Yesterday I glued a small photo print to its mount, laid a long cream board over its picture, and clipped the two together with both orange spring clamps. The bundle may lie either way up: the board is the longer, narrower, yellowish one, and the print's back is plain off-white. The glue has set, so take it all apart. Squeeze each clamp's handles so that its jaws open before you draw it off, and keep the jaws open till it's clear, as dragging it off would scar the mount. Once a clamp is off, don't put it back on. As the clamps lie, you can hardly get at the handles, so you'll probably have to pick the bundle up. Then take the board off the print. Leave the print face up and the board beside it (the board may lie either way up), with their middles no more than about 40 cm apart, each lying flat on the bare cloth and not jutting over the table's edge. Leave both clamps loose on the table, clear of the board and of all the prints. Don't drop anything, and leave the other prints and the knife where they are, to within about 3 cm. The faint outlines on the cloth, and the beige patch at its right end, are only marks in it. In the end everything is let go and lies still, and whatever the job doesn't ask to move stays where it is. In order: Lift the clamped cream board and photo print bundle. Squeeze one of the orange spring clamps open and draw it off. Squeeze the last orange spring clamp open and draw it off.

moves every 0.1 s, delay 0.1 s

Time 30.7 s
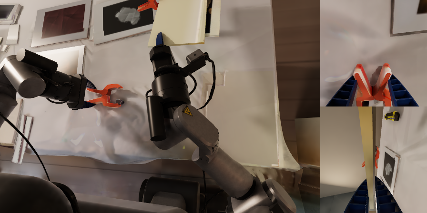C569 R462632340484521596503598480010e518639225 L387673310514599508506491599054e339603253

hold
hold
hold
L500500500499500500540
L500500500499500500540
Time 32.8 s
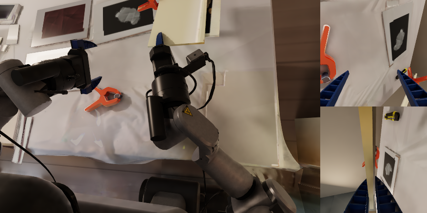C569 R462632340484521596503598480010e518639225 L408643334515576564513435574101e342604257

L526481523519503499500
L526481522519503499500
L525482521518503500500
L525482522518503500500
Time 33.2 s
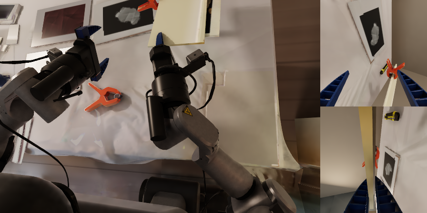C569 R462632340484521596503598480010e518639225 L417634344518555582516416552101e347609259

L525482523518503500500
L525482523518503499500
L525482523518502499500
L524483523518502500500
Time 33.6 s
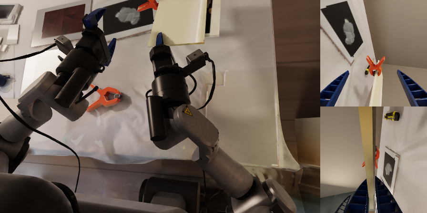C569 R462632340484521596503598480010e518639225 L427625355522530593518405527101e354615260

L515492513510502500500
L504500504
hold
hold
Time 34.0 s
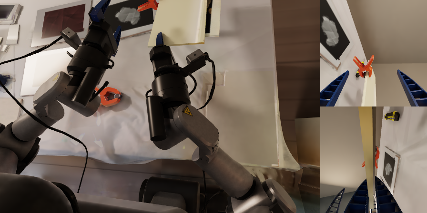C569 R462632340484521596503598480010e518639225 L431623358524522595518403518101e358618261

hold
L502504504
L505507508
L509509509
L509508509
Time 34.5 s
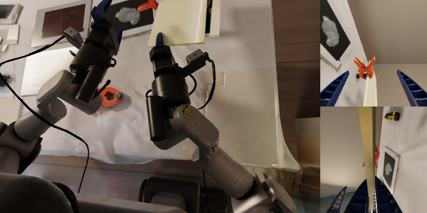C569 R462632340484521596503598480010e518639225 L432625360523522595518403518101e359619261

L509508509
L508508509
L507507507
L507507507
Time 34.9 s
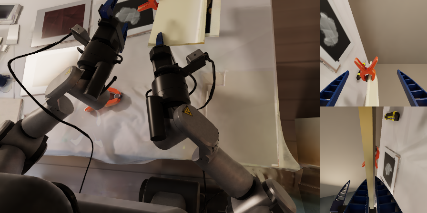C569 R462632340484521596503598480010e518639225 L435629364523522595518403518101e363620263

L508507508
L509508509
L509508509
L509508509
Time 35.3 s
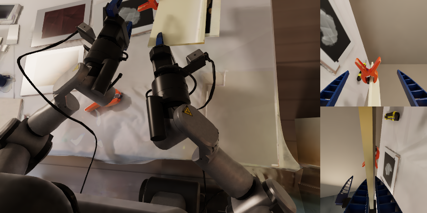C569 R462632340484521596503598480010e518639225 L438632368523522595518403518101e367621264

L509508509
L507506507
L506506508
L506506509500501500500
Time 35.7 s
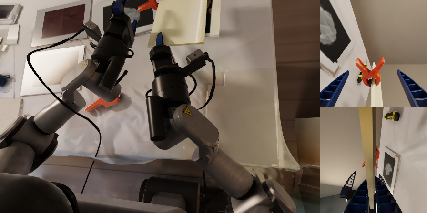C569 R462632340484521596503598480010e518639225 L440635371523522595518403518101e371622265

L507505509
L506504509
L506504508
L505504507
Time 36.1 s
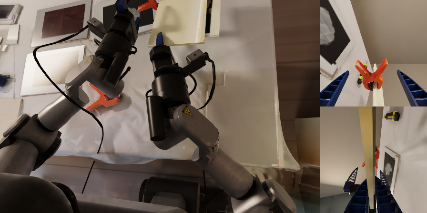C569 R462632340484521596503598480010e518639225 L442637374524522595518403518101e374622267

L505504506
L505503506
L504502506
L503501505
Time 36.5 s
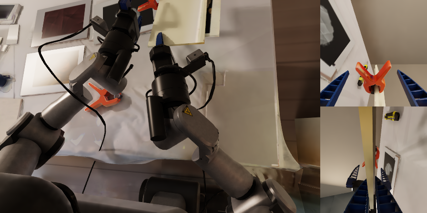C569 R462632340484521596503598480010e518639225 L443639377524522595519403518101e376621268

L502500505
L502500505
L502500505
L502500505
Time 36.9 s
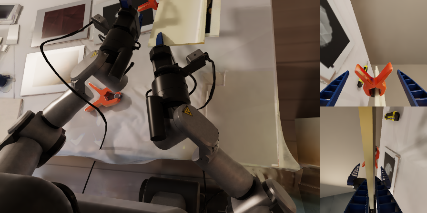C569 R462632340484521596503598480010e518639225 L443640379524522595519403518101e378621268

L502499505
L502499505
L502499505
L501499505
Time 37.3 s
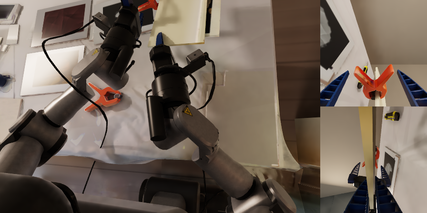C569 R462632340484521596503598480010e518639225 L444640381524522594519403518101e379620269

L501499506
L501499506
L501499504
L501498502
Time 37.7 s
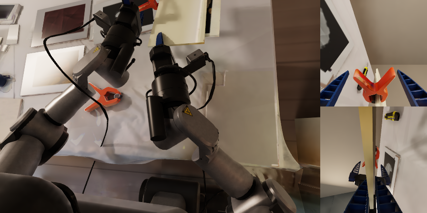C569 R462632340484521596503598480010e518639225 L444641383524522594519403518101e380620270

L501498501
L501498501
L501498501
L501498501
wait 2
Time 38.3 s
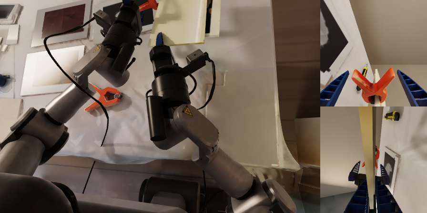C569 R462632340484521596503598480010e518639225 L444640383524522595519403518101e381620270

hold
L500499500500500500460
L500500500500500500460
L500500500500500500460
L500500500500500500460
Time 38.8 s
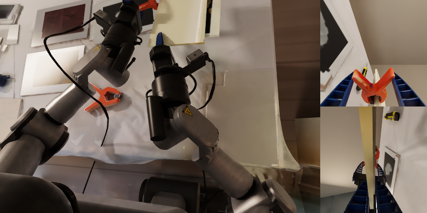C569 R462632340484521596503598480010e518639225 L444640383524522595519403518062e381620270

L500500500500500500460
L500500500500500500460
L500500500500500500460
L500500500500500500460
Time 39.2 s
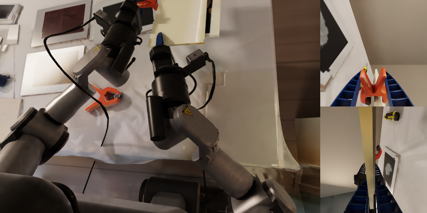C569 R462632340484521596503598480010e518639225 L444640383524522595519403518043e381620270

L500500500500500500460
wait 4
L494500501
L488501501
L483501502
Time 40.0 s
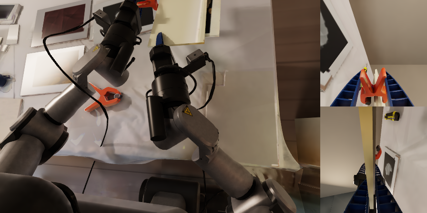C569 R462632340484521596503598480010e518639225 L443640383524522595519403518043e380620270

L484502501
Re507496507 L485501501
Re509496508 L485502501
L485502501
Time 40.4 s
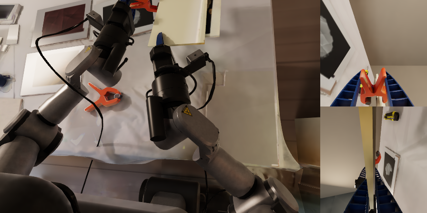C569 R462632340484521596503598480010e519639225 L436640384524522595518403518043e375619269

L487502501
L488502498498500500490
L487503496495500500490
L486504494494499501490
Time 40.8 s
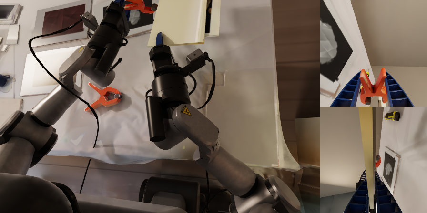C569 R462632340484521596503598480010e520638226 L431641384524524594518404520043e371618268

Re506497506 L487504494494499501490
Re506496506 L489502494495500500490
R503501496 L490503494494500501490
R507504492500498500491 L492504492493499501490
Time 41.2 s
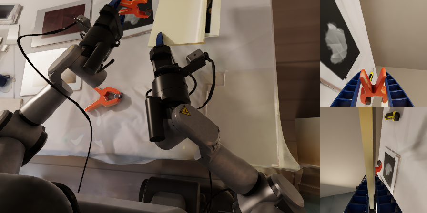C569 R462632339484521596504598480010e523637226 L425643381522534592517406530043e365614269

R510507490 L494503492493499500490
R511507490500498500491 L493503492493500500490
R510506490 L493503492493500501490
R511506490500498500491 L492503492493499501490
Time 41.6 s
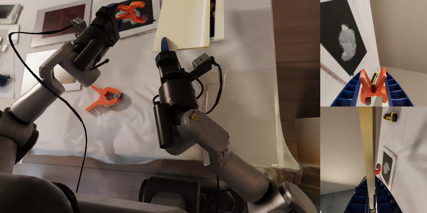C569 R466635335480520596505598480010e528636222 L422645378521543588517410540043e361610269

R511506490500497500491 L493503491493499501490
R511506490 L492504492493499501490
R511506490499498501491 L492504492492499500490
R510506490 L492504492493499500490
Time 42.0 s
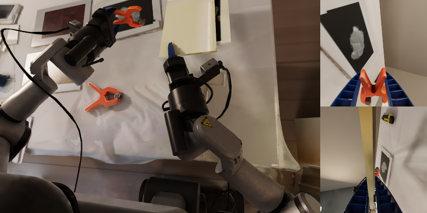C569 R469637331476520595505598480010e534634217 L419647374520553583515415550043e359606270

R511506490500498500491 L491503491493500501490
R510506489 L491505490492500501490
R511507490500498500491 L489504491493499501490
R511507490500497500491 L490505490493499500490
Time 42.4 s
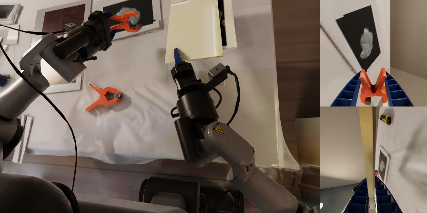C569 R473638328474520595505598481010e538632212 L416648371519560578515420558043e356603270

R511506490 L490505491493499500490
R510506490499498500491 L489505491493499501490
R509506490 L489504492493499501490
R511506491499498500491 L489504491494499500490
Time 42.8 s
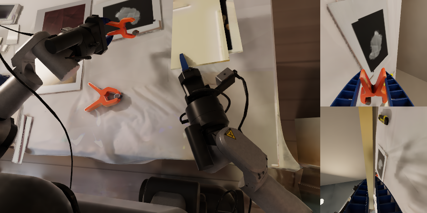C569 R477641324470520594506598481010e543629206 L412651366518569570514428568043e354600270

R510506491 L489504492494499500490
R510506491500498500491 L488505491493499500490
R507505492 L490504493494499500490
R509506493499499500491 L490502495495499501490
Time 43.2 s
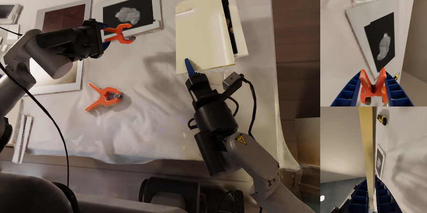C569 R480642321468519593507598482010e546626202 L408653363518574564513433573043e352598269

R509506492499498501491 L490504493494499501490
R510507491 L488505492494499500490
R511508491499498500491 L487505492494499500490
R510508491 L487505491493498500490
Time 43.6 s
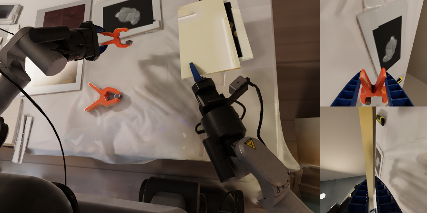C569 R483644317464519592507598482010e548624197 L404655359517580557512440579043e351596269

R510507493 L489505493494498500490
R508507493499499500491 L490504494495499500490
R508507493499498500491 L489504492494499501490
R509509493499498500491 L487505491493499501490
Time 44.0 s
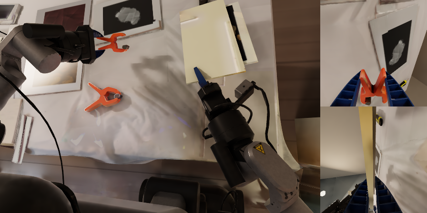C569 R486646314462519591507598483010e549621193 L400657355516585550510448585043e350595269

R509509493 L488504492493499500490
R510509492499499500491 L488504492493498500490
R507507494 L491503494495499500490
R506508496499499500491 L491503494495499500490
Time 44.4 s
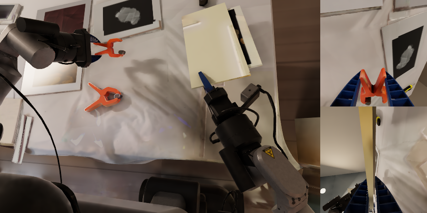C569 R489648311461519590508598483010e549620190 L397659352516589542509456589043e349594268

R504509497 L488504492494499500490
R504511498499499500491 L487505492493499501490
R503510498 L488505492493498501490
R504509498 L490504492494498500490
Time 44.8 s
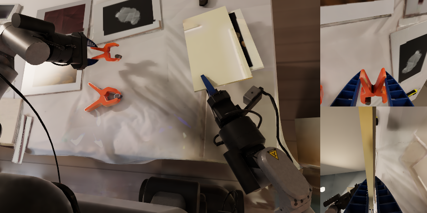C569 R490651310459519589509598483010e549620189 L392661349515593534508465593043e349593269

R503508498499499501491 L492504492495499500490
R502509499 L493506495495499500490
R502509500 L494508496495499500490
R501507500 L496508497496500500490
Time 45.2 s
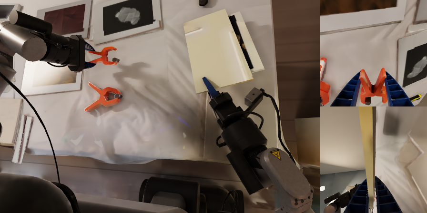C569 R490654310458519589508598483010e548621188 L390663346515595527506471596043e350594269

R501506500 L496508496496500500490
R501506500 L497508496496499500490
R501506500 L497507497497499500490
R501506500 L498506497497500501490
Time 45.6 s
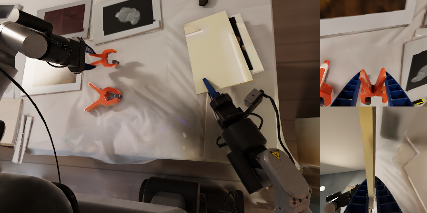C569 R490656310458519589508598483010e546622188 L389666345516596523505476597043e351594270

R501505500 L497506497497500501490
R501504500 L499504498
R501504500500499500491 L499504498
R501505500 L500505498498500500490
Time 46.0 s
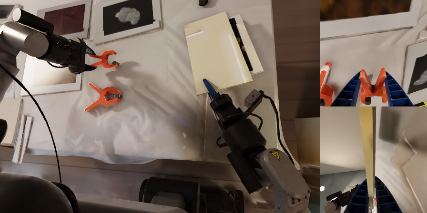C569 R490657310457519588508598483010e545622188 L388667345515597521505478597043e352595271

R501506501 L499507498
R500505501 L499506499
R500505501 L500506499498500500490
R500506500 L499507499
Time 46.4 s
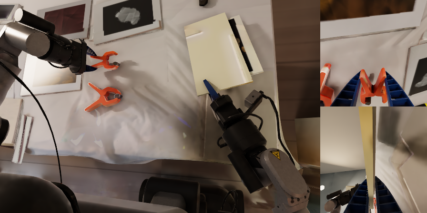C569 R491659310457519588509598483010e545623188 L388669345515597519505480598043e353595271

R500505500 L499506499
R500505501 L500506499498500500490
R500505501 L500507498
R500504501 L500504498
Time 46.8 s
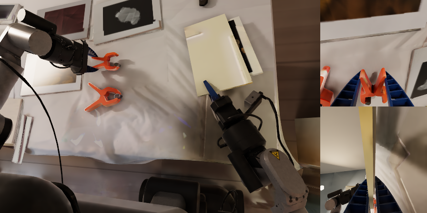C569 R491661310457519588509598483010e544624188 L388671344516597517504482598043e354596272

R500503500 L499502499
L499502499
L500502499
L500502499
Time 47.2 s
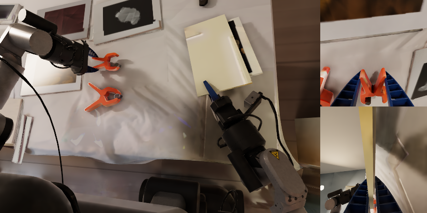C569 R490661310457519588509598483010e543624188 L388672344516597517505482598043e355596272

hold
hold
hold
hold
hold
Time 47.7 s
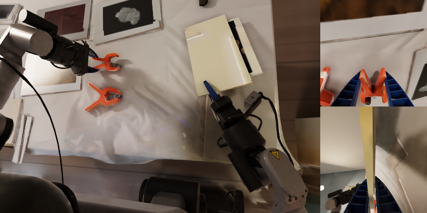C569 R491661310457519588508598483010e544624188 L388672344515597517505482598043e355596272

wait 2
R500506502495499498533 L500499500500500500540
R499512503490499496533 L500499500500500500540
R497510503490499495525 L500499500500500501540
R497507496493499496506 L500499500500500501525
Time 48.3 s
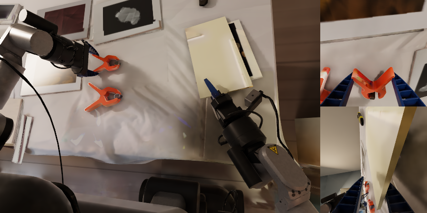C569 R491665311458529586512596474038e550620193 L388672344515597517505482598077e355596272

R501506490495499497500 L500498500500500500511
R501505491496499499500 L500498500500500500505
R501502493 L500493500
R501500495 L500487500
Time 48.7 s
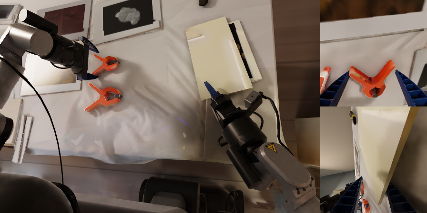C569 R492667308459536584516593468041e555616196 L388671344515598516505483598094e355596272

R501500495 L500483501
R502500495 L500483501
R502499495 L500484501
R502499495 L500484501
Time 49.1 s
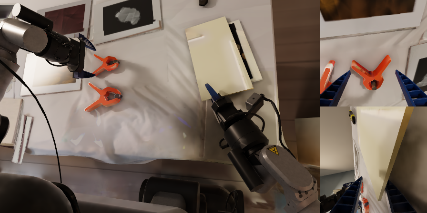C569 R492667307459536583516593467041e555615194 L388666344515598517505483598094e354594272

R501499495 L500483501
R501499497 L500488501
R501499497 L498489499501500499500
R501499497 L495488497502500499500
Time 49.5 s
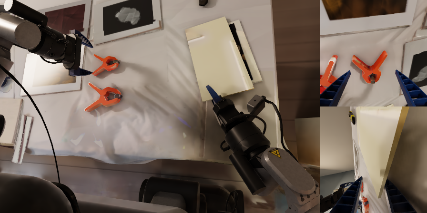C569 R493667305459536584516593467041e555614193 L388661344515597517505482598094e353591272

R501500497 L493486496503499500500
R501500497 L494487495
R501499497 L494487496502500500500
R501499497 L494487496502500499500
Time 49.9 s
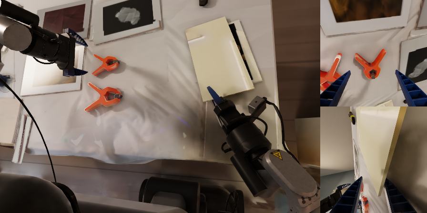C569 R494667304459536583516593467041e555614192 L385655342515597520505479598094e348589269

R500499497 L494487496503500499500
R500500498 L496492497
L495493496502500500500
L493491495502500500500
